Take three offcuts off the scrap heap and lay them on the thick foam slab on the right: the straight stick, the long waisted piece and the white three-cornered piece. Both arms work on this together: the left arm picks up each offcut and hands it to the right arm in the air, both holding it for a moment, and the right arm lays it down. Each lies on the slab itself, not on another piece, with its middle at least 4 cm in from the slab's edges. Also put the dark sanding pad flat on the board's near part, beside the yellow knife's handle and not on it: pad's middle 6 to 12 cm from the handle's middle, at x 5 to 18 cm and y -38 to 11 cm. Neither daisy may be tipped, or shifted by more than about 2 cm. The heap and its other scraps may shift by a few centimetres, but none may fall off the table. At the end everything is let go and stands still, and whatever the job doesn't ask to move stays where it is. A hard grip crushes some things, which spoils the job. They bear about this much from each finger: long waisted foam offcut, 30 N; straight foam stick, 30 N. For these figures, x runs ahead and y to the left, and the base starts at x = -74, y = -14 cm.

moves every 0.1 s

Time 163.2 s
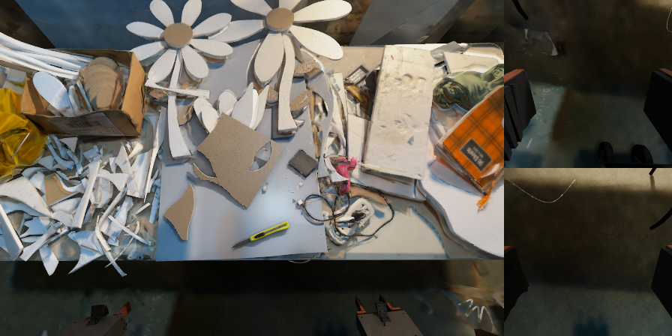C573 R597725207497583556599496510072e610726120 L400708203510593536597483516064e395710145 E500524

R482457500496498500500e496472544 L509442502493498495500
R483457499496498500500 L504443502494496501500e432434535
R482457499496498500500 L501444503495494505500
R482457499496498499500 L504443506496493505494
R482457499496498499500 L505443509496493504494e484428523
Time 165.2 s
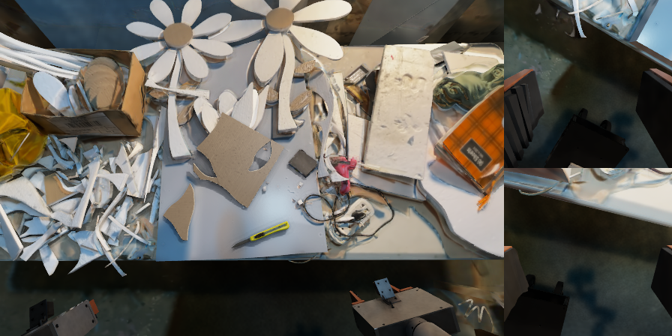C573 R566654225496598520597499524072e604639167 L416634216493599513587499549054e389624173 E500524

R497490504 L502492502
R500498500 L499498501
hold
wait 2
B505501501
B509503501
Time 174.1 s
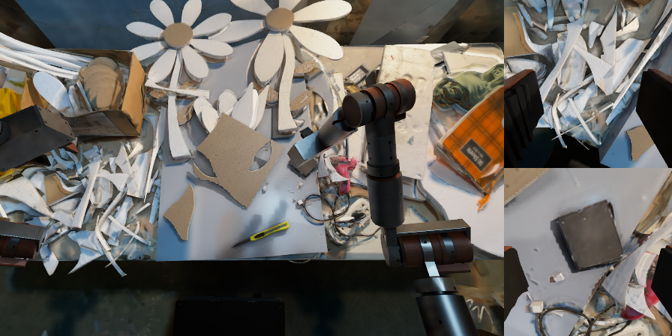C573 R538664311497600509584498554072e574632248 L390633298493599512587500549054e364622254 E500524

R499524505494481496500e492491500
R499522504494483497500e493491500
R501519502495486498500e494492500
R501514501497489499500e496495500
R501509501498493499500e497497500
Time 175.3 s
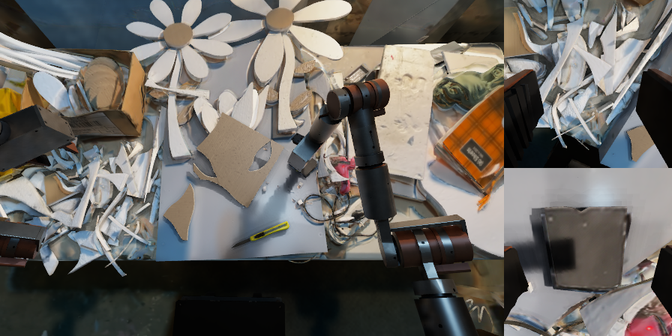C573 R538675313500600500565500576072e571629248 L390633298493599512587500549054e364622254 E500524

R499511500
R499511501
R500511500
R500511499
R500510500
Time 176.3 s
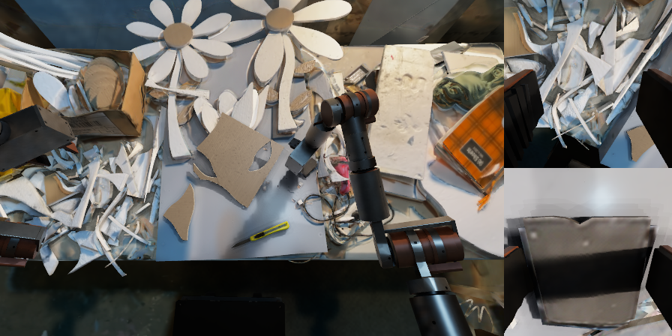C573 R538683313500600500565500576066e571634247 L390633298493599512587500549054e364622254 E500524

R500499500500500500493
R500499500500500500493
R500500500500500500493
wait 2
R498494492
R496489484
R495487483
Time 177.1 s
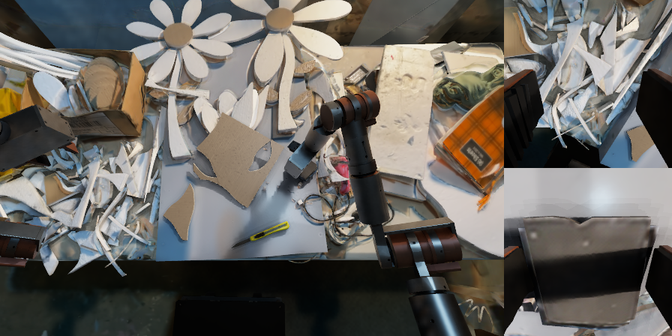C573 R536680309500600500565500576065e572636247 L390633298493599512587500549054e364622254 E500524

R496488483
R497473487
R498459490
R498471496
R499491500
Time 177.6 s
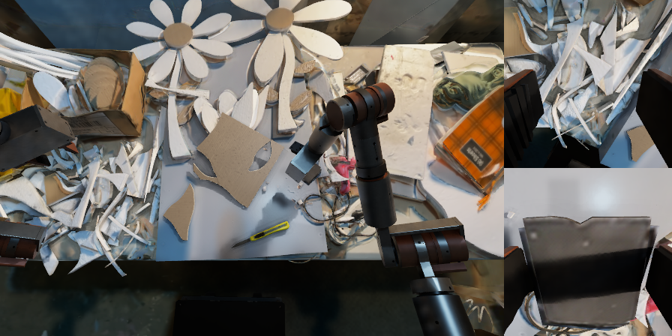C573 R535667303500600500565500576065e573633248 L390633298493599512587500549054e364622254 E500524

hold
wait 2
R498499499501501500490e501501500
R495496497502502501490e506503500
R492492492504502503490e512505500
R490491484506503504490e518508500
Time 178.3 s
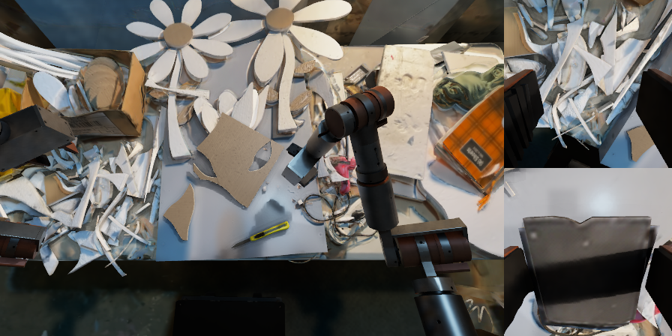C573 R533666302498600504567499574065e574634248 L390633297493599512587500549054e364622253 E500524

R489494474505502503490e522509500
R490499464503500502490e524509499
R492504453e526509498
R497511443499498500490e527509497
R504516438497496498490e527509497
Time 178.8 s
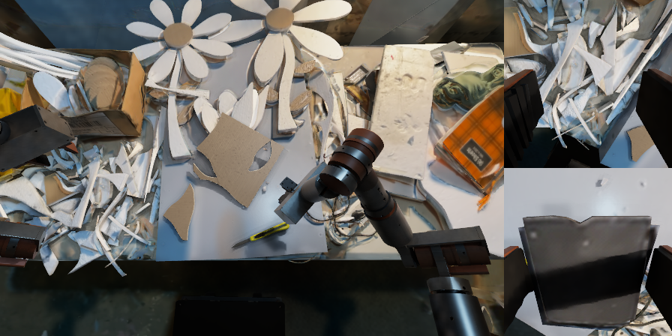C573 R527667276494600507567499574065e588639247 L390633297493599512587500549054e364622253 E500524

R510519438496496496490e524507496
R514518445495497495490e520505496
R515514457496497496490e515504497
R510508474498498497490e510502498
R504503490e503500499
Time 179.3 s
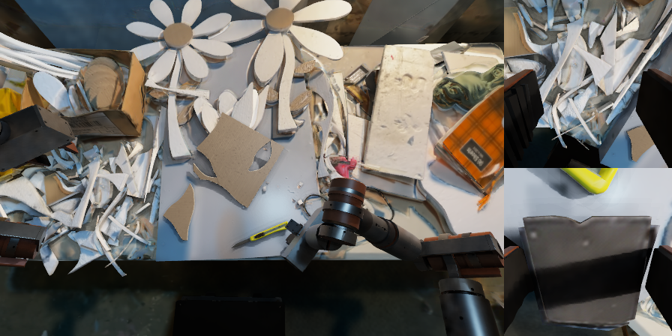C573 R532674254500600501564499577065e597642245 L390633298493599512587500549054e364622254 E500524

hold
hold
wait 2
R500505501
R499511502
R499513501
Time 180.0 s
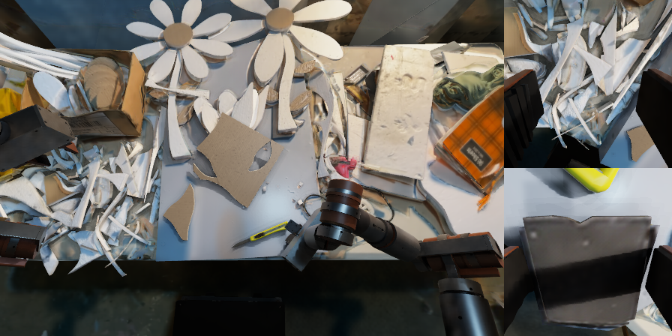C573 R532677254500600500564499577065e597643245 L390633298493599512587500549054e364622254 E500524

R499514500499500501490e511495499
R500510500e512491500
R503505502
R500504501
R500503500
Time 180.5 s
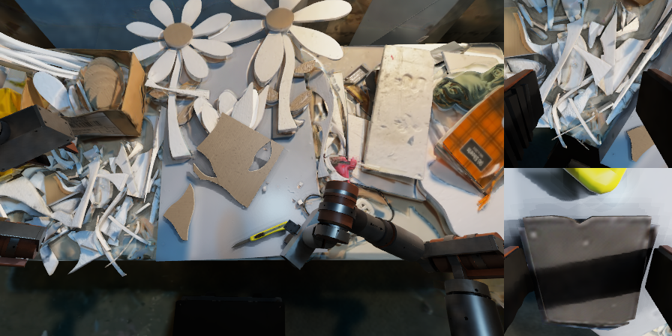C573 R532681254500600500564500577065e600642244 L390633298493599512587500549054e364622254 E500524

R500501500500500500514
R500499500500500500507e503492501
R500489500e502485503
R501480500
R500466500500500500470
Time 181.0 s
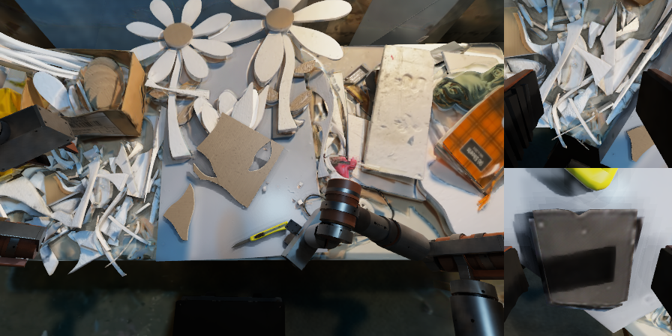C573 R533676254500600499564500577063e601638245 L390633298493599512587500549054e364622254 E500524

R499456501500500500470
R498472501501500500489
R498492501e503486501
R500500500e505491500
hold
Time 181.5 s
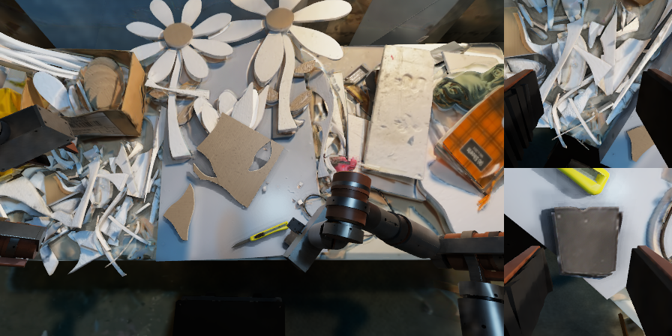C573 R532667254501600500564500577043e599630247 L390633298493599512587500549054e364622254 E500524

hold
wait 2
R496501501501501501500e499499500
R487503506506503502500e494501501
R476506512513506503500e486503501
R464507516518508505500e480504502
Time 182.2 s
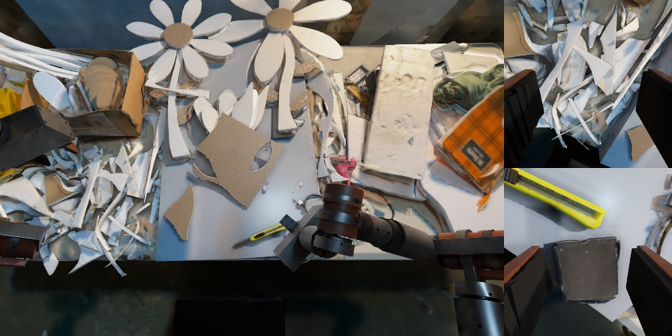C573 R525668259497599514570492571043e595631247 L390633298493599512587500549054e364622254 E500524

R454503518521508509500e476505501
R445496516524507513500e473506501
R439489512524506517500e471506500
R436480506523504520500e471506499
R438473499521502522500e472506498
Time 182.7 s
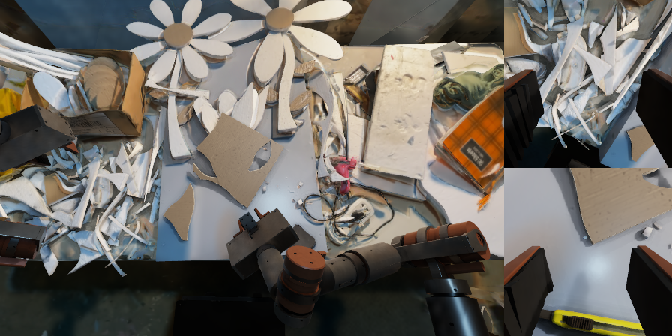C573 R498664266478582553582486556043e583634248 L390633298493599512587500549054e364622254 E500524

R443469492518499522500e475505497
R452470488514498520500e479504497
R464475487509498516500e483502497
R479484490505498509500e490501498
R493494496502499503500e496500499
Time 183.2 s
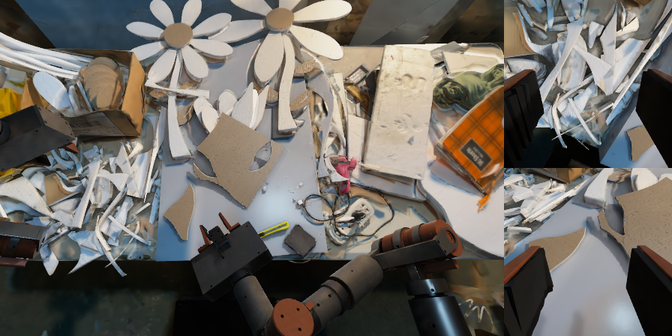C573 R476650262454556569583500556043e573636246 L390633298493599512587500549054e364622254 E500524

hold
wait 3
L501500500e499500500
L502504500501498500500e497503500
L504508499502495499500e494507499
L506513498502493498500e491510499
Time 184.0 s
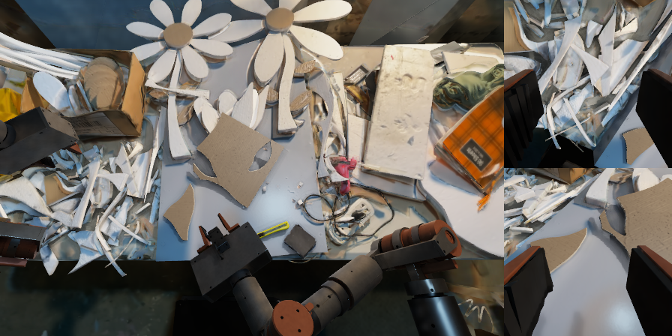C573 R475650262454556569583500556043e573636246 L392636297494599513584498553054e363624253 E500524

L508518496502492498500e489513498
L510522493502492498500e487515497
L512526490502491497500e485517497
L513529486501490497500e484518496
L513532481499490497500e484518495
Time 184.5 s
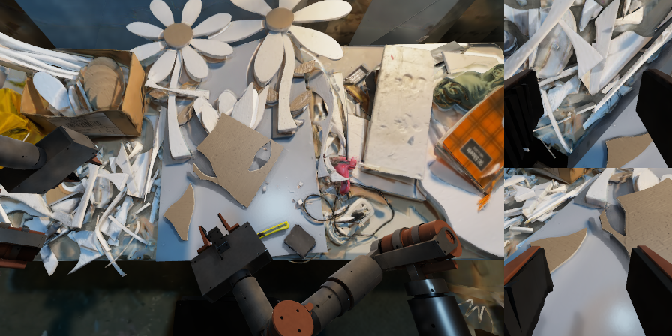C573 R475650262454556569583500556043e573636246 L398648292497599516573492568054e356632252 E500524

L513534476498491496500e483518494
L513536472497491496500e482518493
L512536468495491497500e483517493
L510534465494491498500e485515493
L509532463494491498500e485514493
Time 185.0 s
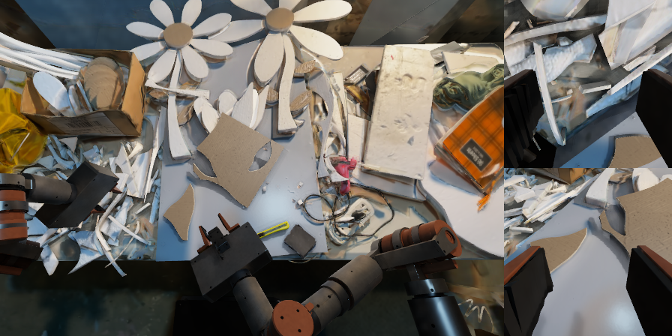C573 R475650262454556569583500556043e573636246 L405666275501600508559493581054e347641248 E500524

L507529463494493498500e486513493
L504525466494494499500e488511493
L502520471494495500500e491508495
L501514478495496500500e493506496
L501508487497498500500e496503497
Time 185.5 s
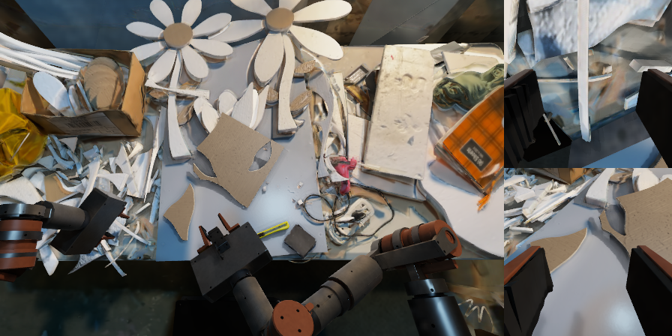C573 R475650262454556569583500556043e573636246 L406677261502600499550500586054e342645246 E500524

L500503495e498501499
hold
hold
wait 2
L501505499501500500469
L502510498501500500469
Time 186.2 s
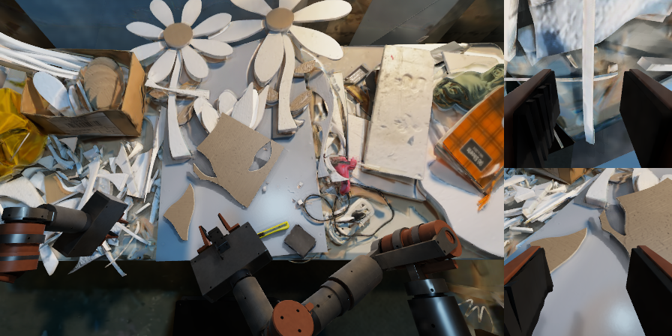C573 R475650262454556569583500556043e573636246 L407678260502600499551500586035e342646245 E500524

L502512497500500501488
L502512497e497500499
L502512498e496500499
L501511498
L501512498
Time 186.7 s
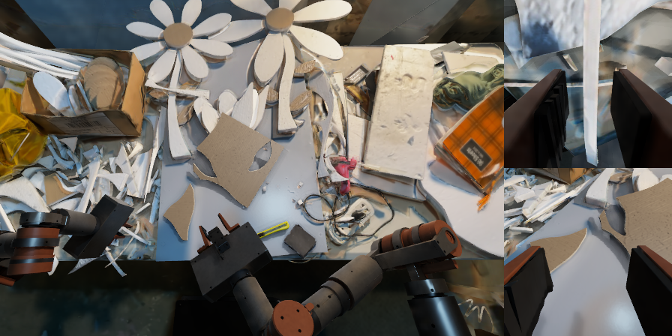C573 R475650262454556569583500556043e573636246 L408685259502600499550500586024e341649244 E500524

L500512499
L500509500
L500506500
L500504499
L500503499
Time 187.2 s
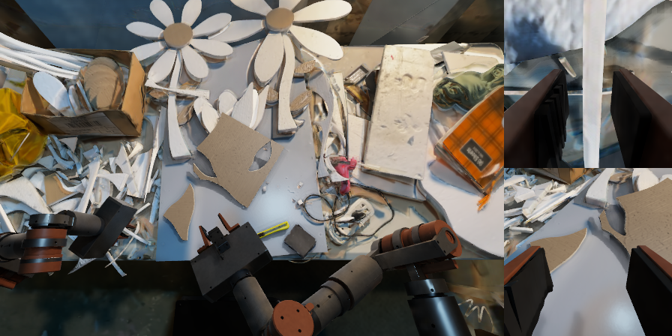C573 R475650262454556569583500556043e573636246 L408689259502600499550500587024e340651243 E500524

L500501500501500501484
L500500500501500501484
hold
hold
L501493499
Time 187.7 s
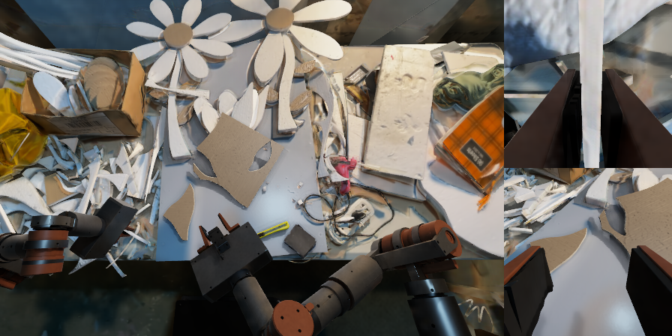C573 R475650262454556569583500556043e573636246 L408689258501600499550500587009e341650244 E500524

L503487499
L506474497
L509463495
L518456501
L525452506
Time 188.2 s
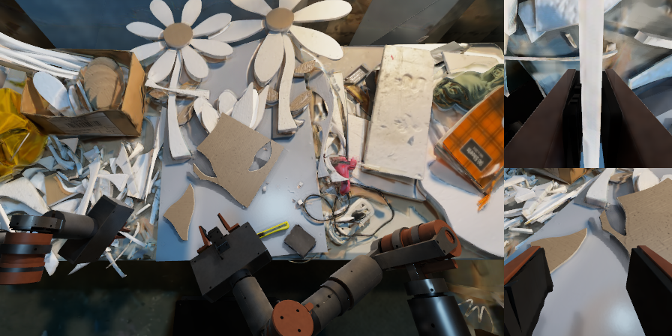C573 R475650262454556569583500556043e573636246 L412675257500600499550501586009e347642248 E500524

L517471504
L506491501
hold
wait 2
L504499504500501500500e503500501
L515498513502503500500e516499503
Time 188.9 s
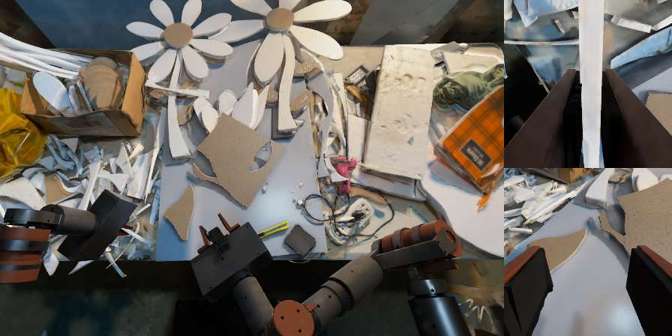C573 R475650262454556569583500556043e573636246 L417668259501600500551500586009e353637251 E500524

L530495523504506500500e532497506
L542492529505510501500e547494507
L550490531506512504500e558490505
L554488530507513506500e565486502
L554486525508514507500e567484497
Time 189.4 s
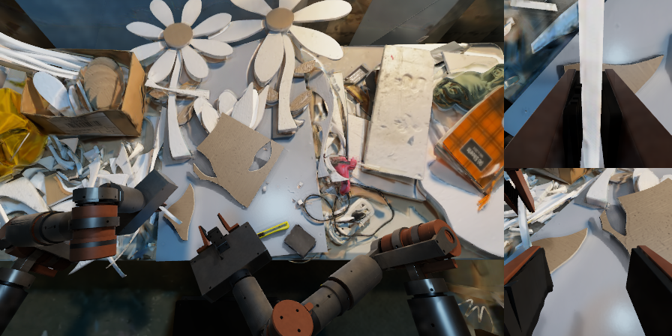C573 R475650262454556569583500556043e573636246 L441663275496599512568494573009e381633252 E500524

L551484519508514509500e566482492
L546484513507513510500e561481488
L538484507506511510500e552482486
L528487503505509508500e539486487
L517492500503506505500e523491492
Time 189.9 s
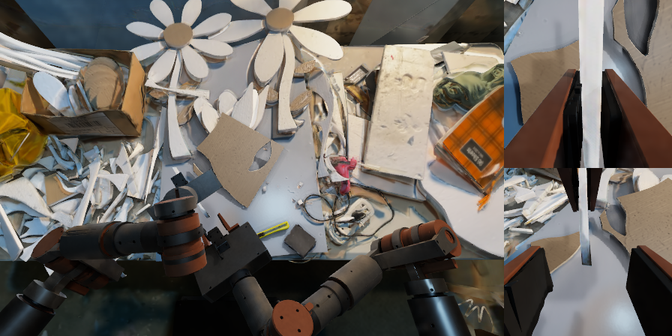C573 R475650262454556569583500556043e573636246 L461656280484596525582499557009e407625247 E500524

L506497499e509496497
hold
hold
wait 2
R492508508e499502499
R480526524e500508498
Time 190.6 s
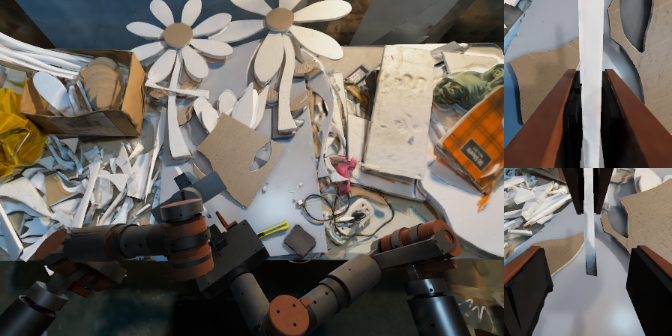C573 R472653265453555569583500556043e573636246 L462656280483595525583500556009e409624246 E500524

R481531527e500509498
R493518514e500505499
R499504503
hold
hold
hold
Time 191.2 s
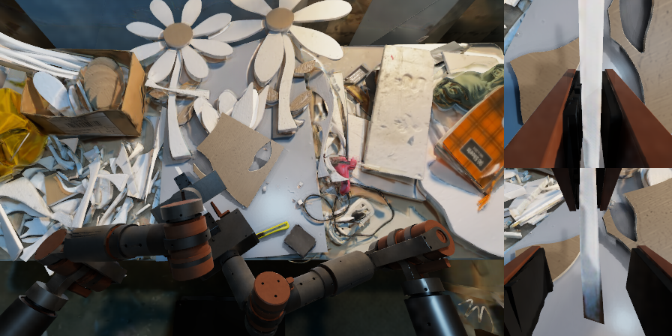C573 R469659270454556569583500556043e573639246 L462656280483595526583500556009e409624246 E500524

R500499500500500499465
R500499500500500500465
R500499500500500500484
hold
hold
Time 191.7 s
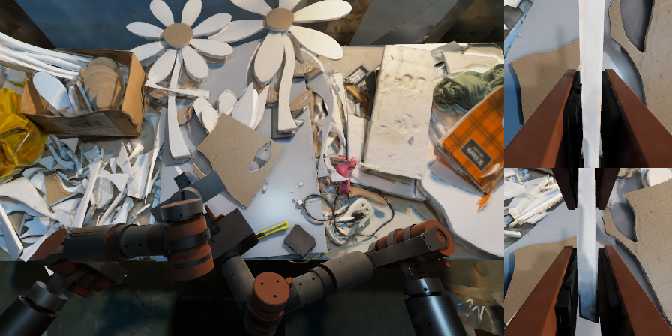C573 R469659270454556569583499556010e573639246 L462656280483595525583500556009e409624246 E500524

hold
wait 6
L500499500500500500517
L500499501500500500517
L501488500500500500522
L501477499500500500516
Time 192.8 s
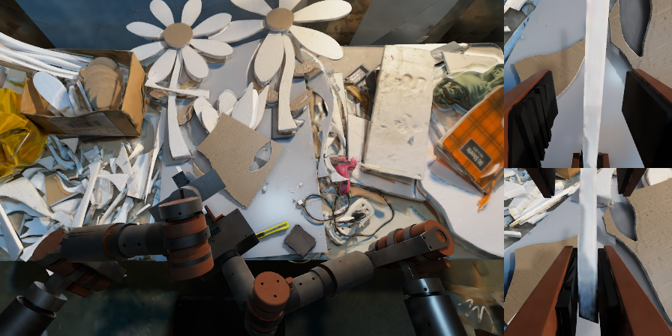C573 R469659270454556569583500556009e573639246 L461653281482595526582500557040e410623246 E500524

L497467499
L493462500
L485465488
L477469475
L485483485
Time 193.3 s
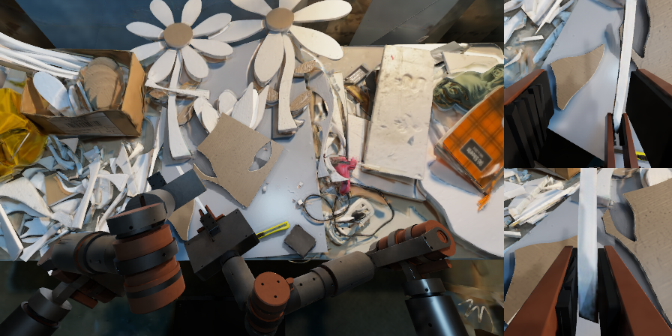C573 R469659270454556569583500556009e573638246 L454636275483595526582500557042e414621244 E500524

L496495498
hold
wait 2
R506502510500502500500e506500501
R524507539499506498500e520499502
R551513576497512495500e539498503
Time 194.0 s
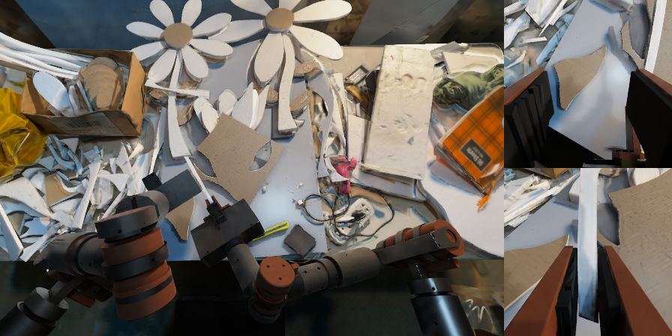C573 R473660277457557570585499553009e577638246 L453635274483595526582500557042e413620244 E500524

R583516604496518494500e554496502
R616516619495522494500e566494498
R577509572497514497500e541496498
R594506569498516498500e544494494
R648506592497522498500e564490487
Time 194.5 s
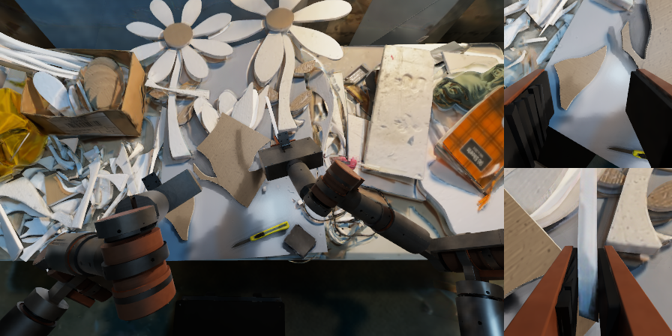C573 R527667330487565575597494522009e605635244 L453635274483595526582500557042e413620244 E500524

R609503560498516499500e545493489
R613499545499515500500e542492486
R656496551499520500500e554488479
R610496530500515499500e536492485
R591494516501512500500e528493486
